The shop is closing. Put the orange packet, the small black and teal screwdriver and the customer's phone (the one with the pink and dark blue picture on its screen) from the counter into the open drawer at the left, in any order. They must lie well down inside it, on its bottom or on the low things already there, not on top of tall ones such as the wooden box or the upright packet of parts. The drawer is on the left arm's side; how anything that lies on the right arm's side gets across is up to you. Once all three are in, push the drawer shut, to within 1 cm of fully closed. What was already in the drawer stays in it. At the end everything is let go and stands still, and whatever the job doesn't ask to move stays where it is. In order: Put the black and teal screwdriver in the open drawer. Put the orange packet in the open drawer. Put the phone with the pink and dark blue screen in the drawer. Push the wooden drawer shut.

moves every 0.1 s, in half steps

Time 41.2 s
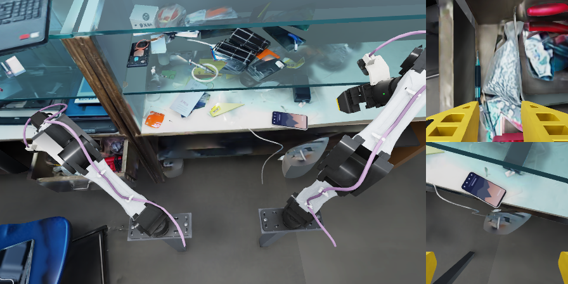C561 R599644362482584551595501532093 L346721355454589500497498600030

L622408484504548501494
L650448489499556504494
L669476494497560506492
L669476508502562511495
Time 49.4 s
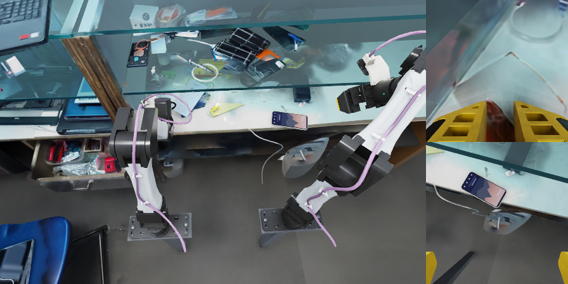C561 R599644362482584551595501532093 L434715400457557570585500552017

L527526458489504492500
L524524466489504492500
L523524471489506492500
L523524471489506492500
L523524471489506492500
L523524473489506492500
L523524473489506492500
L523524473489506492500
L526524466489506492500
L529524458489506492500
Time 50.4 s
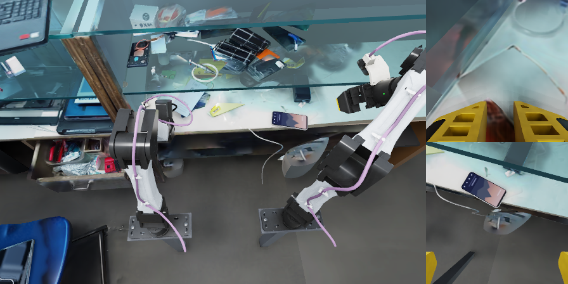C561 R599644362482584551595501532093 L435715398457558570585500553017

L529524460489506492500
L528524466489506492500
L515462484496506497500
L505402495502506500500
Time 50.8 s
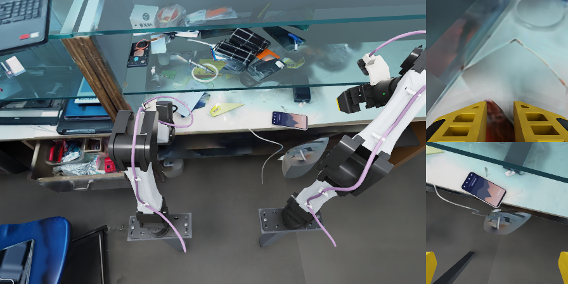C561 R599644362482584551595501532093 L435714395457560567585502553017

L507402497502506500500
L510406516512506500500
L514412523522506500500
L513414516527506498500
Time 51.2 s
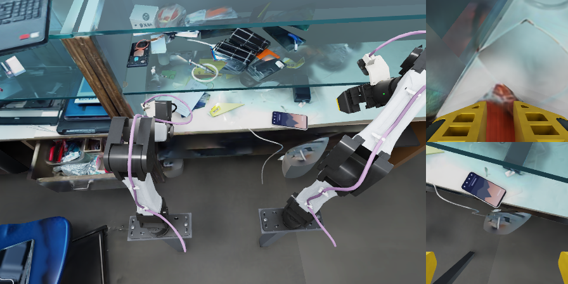C561 R599644362482584551595501532093 L435713390457567561585507552017

L516420489540480489500
L517434458554456479500
L523436445565436466500
L531428448576426458500
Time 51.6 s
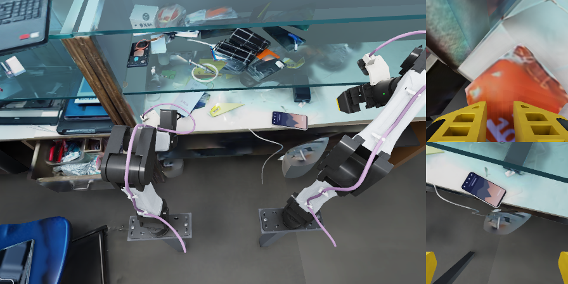C561 R599644362482584551595501532093 L438713378452566557575497566017

L530416468583424455500
L530420479585428453500
L527432494569448463500
L530440505556468471500
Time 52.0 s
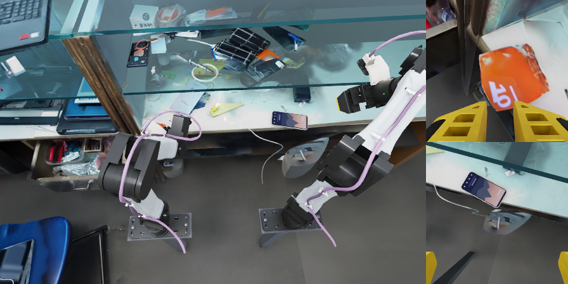C561 R599644362482584551595501532093 L443710371445561557551470581017

L522440516546482481500
L515440521541488487500
L510440524536492492500
L510442526532494493500
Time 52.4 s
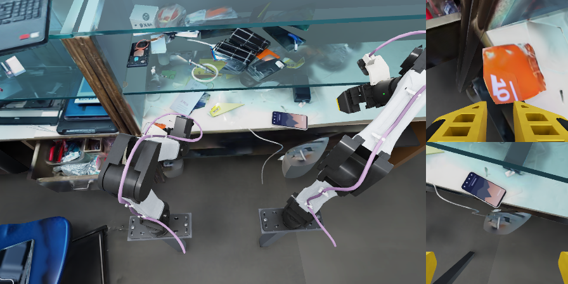C561 R599644362482584551595501532093 L444710371445561557545464582017

L510442526531496495500
L512442526531498495500
L510446526527498494500
L508458524523498496500
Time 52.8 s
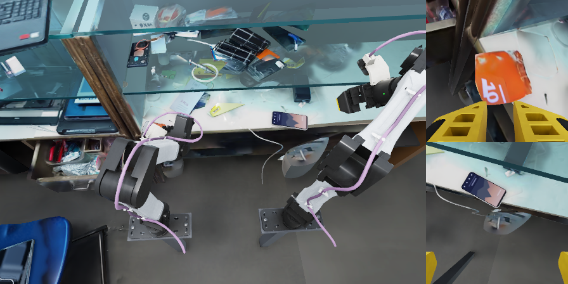C561 R599644362482584551595501532093 L445706371444557560543458580017

L505474519517500497500
L506486515511500498500
L504490511507502497500
L503494507
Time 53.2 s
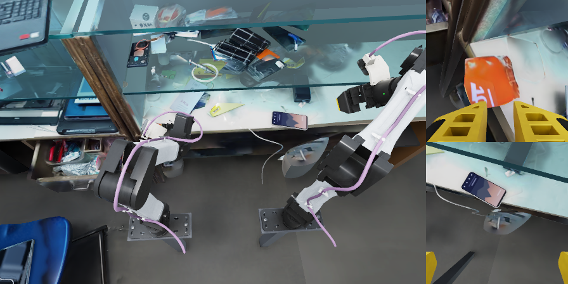C561 R599644362482584551595501532093 L445703373445554563542453577017

L501498504
hold
hold
hold
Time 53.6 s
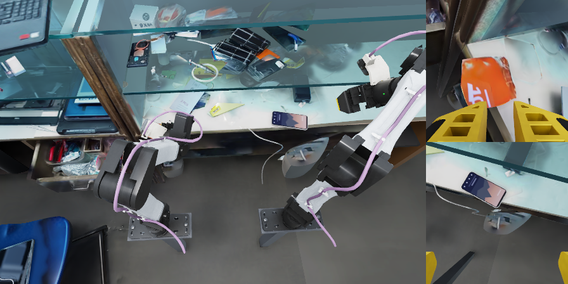C561 R599644362482584551595501532093 L445702374445553564542451576017

hold
L508490503532482491512
L513480506566464481512
L525490498586452474527
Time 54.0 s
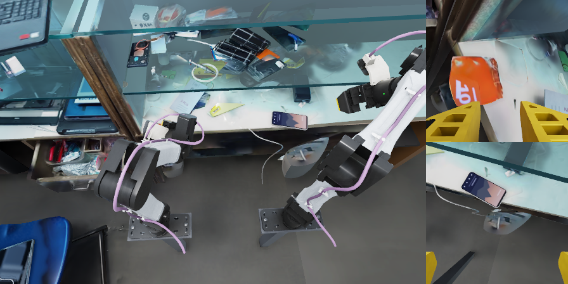C561 R599644362482584551595501532093 L448700375443545569535437570033

L530510489590448471521
L526522488591452467520
L516522489593456463510
L500522490591460463505
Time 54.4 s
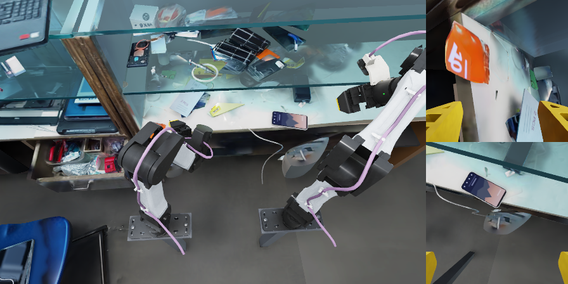C561 R599644362482584551595501532093 L454705375436526572513411544058

L491524490590464462500
L477530494572468470500
L468532497557472475500
L455524503535476486500
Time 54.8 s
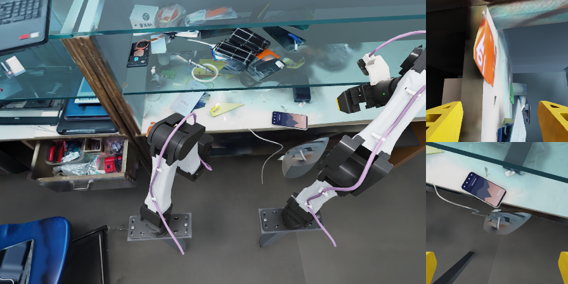C561 R599644362482584551595501532093 L453711375429513569497401516058

L446520509519478493500
L439516512511478496500
L441518512504480499500
L452522506498484502500
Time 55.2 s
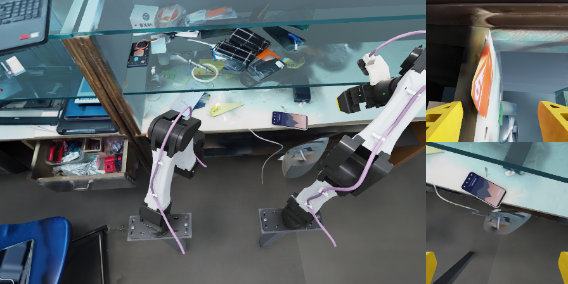C561 R599644362482584551595501532093 L445711377423510563491401505058

L461526504495486503500
L478526500491492503500
L486526498491496505500
L491526494489498504500
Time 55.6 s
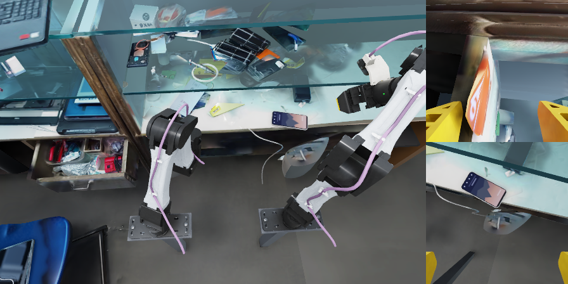C561 R599644362482584551595501532093 L441711378420509559490401503058

L491526494489498504500
L491526494489498504500
L491526492489498504500
L493522495489498504500
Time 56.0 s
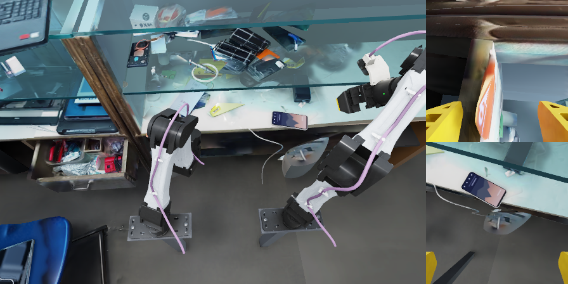C561 R599644362482584551595501532093 L440713377419510558491401505058

L496514497493500503500
L498506498
L498506498
hold
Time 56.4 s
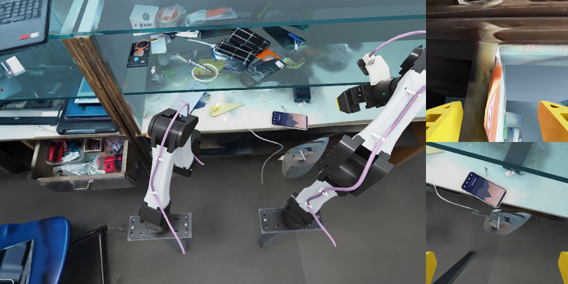C561 R599644362482584551595501532093 L440714377419510558492401506058

hold
L500500500498500500460
L500500500500500500460
L500500500500500500462
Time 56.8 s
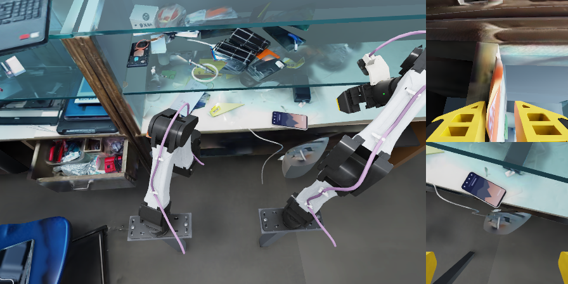C561 R599644362482584551595501532093 L440714377419510558492401507013

L500500500500500500482
L500500500500500500495
hold
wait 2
L507500495481510503497
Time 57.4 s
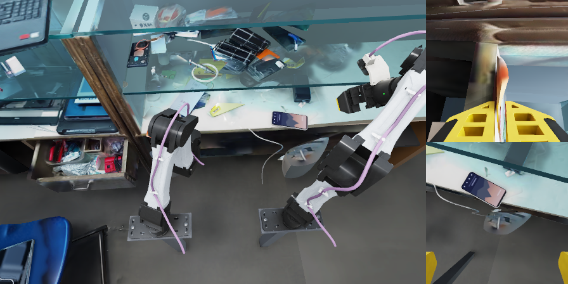C561 R599644362482584551595501532093 L440714377419510558492401507004

L512498490463518506497
L516490466439534502497
L519486448424546495497
L519494422411556485497
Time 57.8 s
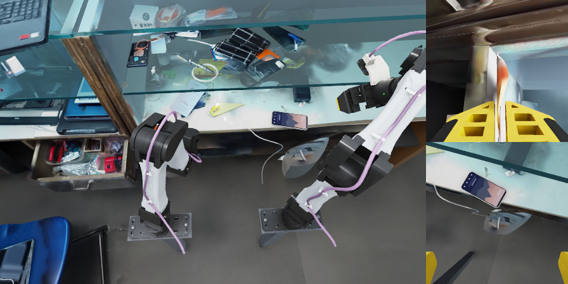C561 R599644362482584551595501532093 L441709373428525565495405530004

L520508404404564480498
L518520394401572473498
L519524390402578469498
L490518405420576460498
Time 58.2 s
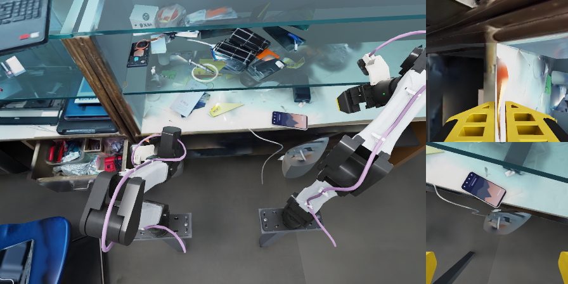C561 R599644362482584551595501532093 L439703362455557568495422562004

L465508421437574451498
L424496445456556450498
L408484466472550451498
L394490482479544458498
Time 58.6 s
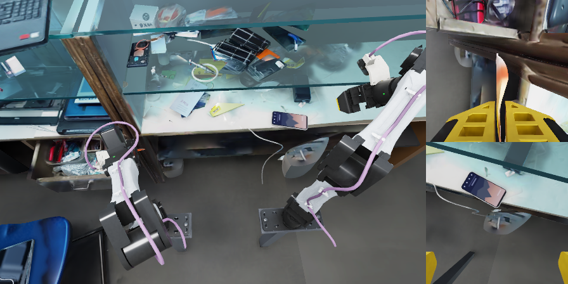C561 R599644362482584551595501532093 L416703350477581553484443580004

L382498490481538466498
L374506499482536477498
L366504504484532485498
L359510509483530491498
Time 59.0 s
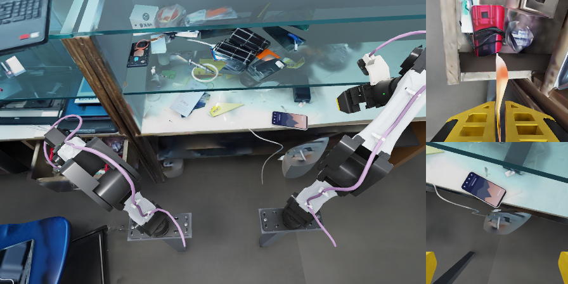C561 R599644362482584551595501532093 L390707348493590542483457589004

L361520507481528493498
L366526502477526492498
L367528496473524491498
L374542489463516492498
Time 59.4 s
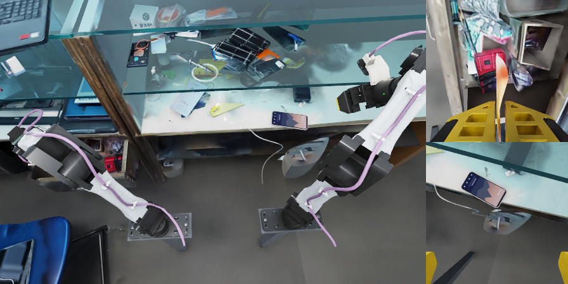C561 R599644362482584551595501532093 L363712351499594533491467594004

L383556484453510490498
L423580487441506492498
L455598490432502493498
L486604498442500494498
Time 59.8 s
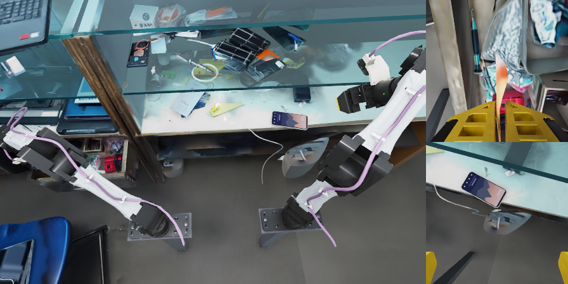C561 R599644362482584551595501532093 L344726351499600510493490599004

L495598517458502499498
L503582519478500500498
L497568516493498503498
L503548505496496499498
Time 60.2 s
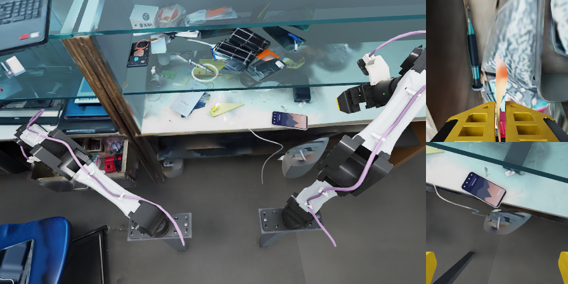C561 R599644362482584551595501532093 L345740355502600498497502600004

L504540503498496500498
L506532499
L506526501
L504520501
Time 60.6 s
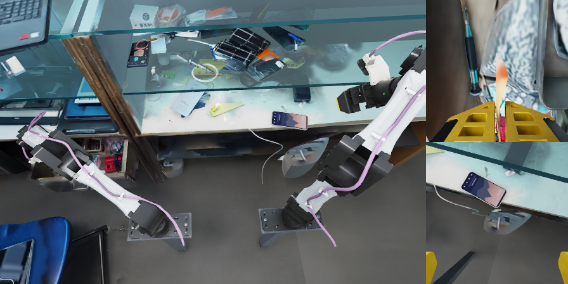C561 R599644362482584551595501532093 L345742355501600498497502600004

L506520501
L506520501
L506520501
L506516501
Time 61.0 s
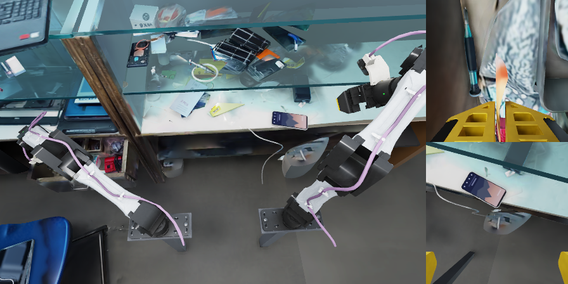C561 R599644362482584551595501532093 L345743355501600498496502600004

L504512501
L502510498
L502508498
L500506500
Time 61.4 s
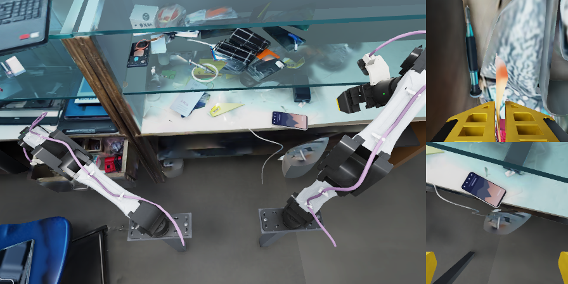C561 R599644362482584551595501532093 L345744354502600497495503600004

L500504500
hold
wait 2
L505498497500500500520
L508492491500500500520
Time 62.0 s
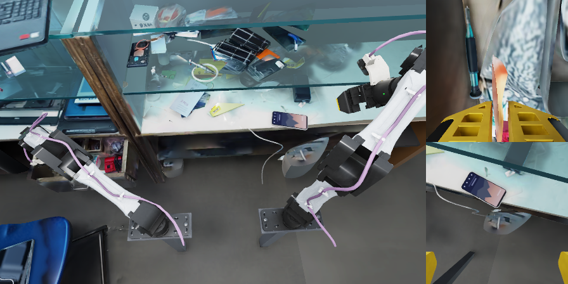C561 R599644362482584551595501532093 L346745354502600497495503600015

L506472503506502499514
L497438520514504500500
L483380540543502509500
L476330549570500516500
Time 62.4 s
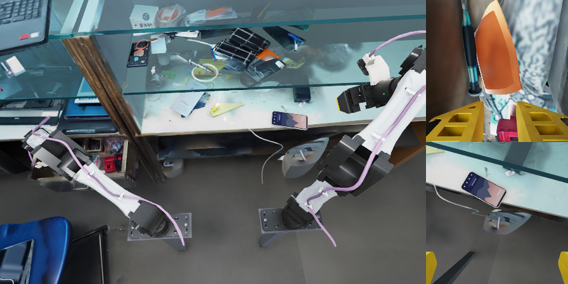C561 R599644362482584551595501532093 L348747353505600498495502600022

L500286535588494521500
L508254526596486530500
L556288516576484531512
L596336518554484527512
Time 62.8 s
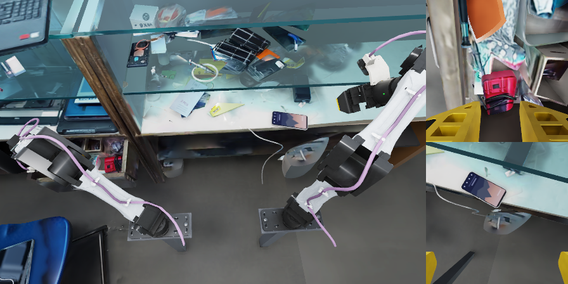C561 R599644362482584551595501532093 L360723349499595532485468594030

L630382520539486519513
L650402525535490512508
L651404530536494512510
L649402529538496515506
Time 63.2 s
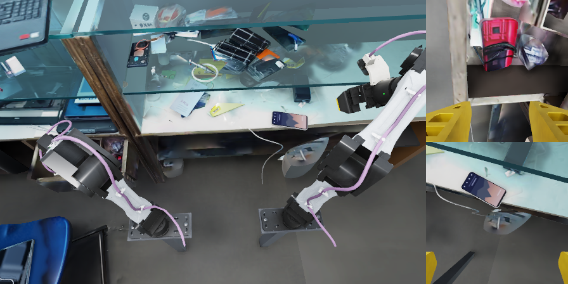C561 R599644362482584551595501532093 L385716347498592538481462591043

L651408532538500513506
L653418534539504511500
L652428538539506511500
L650436537539508511500
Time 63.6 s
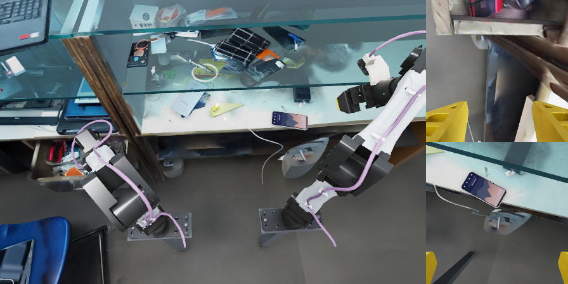C561 R599644362482584551595501532093 L418709350498587550487450586049

L647438543541508509500
L638438546543506509500
L642436550548504506500
L641434554552500505500
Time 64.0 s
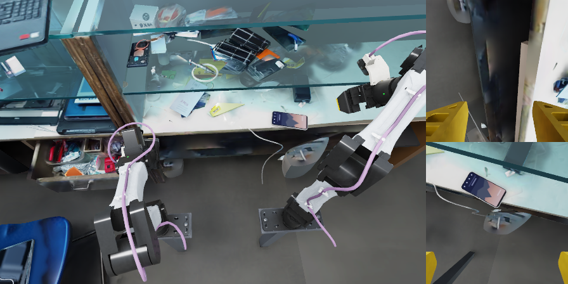C561 R599644362482584551595501532093 L443706353504580560499440580049

L649432556555498497500
L652430558558496492500
L657430557557494485500
L661434556556494481500
